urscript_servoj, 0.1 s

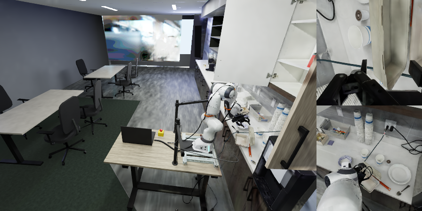R joints 31 -3 8 -147 -85 141 42, 456 238 212, 71 -24 -66, -61 26 -75, 67. Camera -340 -1300 1191, -13 88 -46, 99 15 0
servoj([0.5367, -0.0572, 0.1433, -2.5678, -1.4822, 2.4580, 0.7358])
rq_move(60)

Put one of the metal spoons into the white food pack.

servoj([0.5442, 0.0205, 0.1458, -2.4709, -1.2353, 2.5333, 0.5184])
rq_move(85)
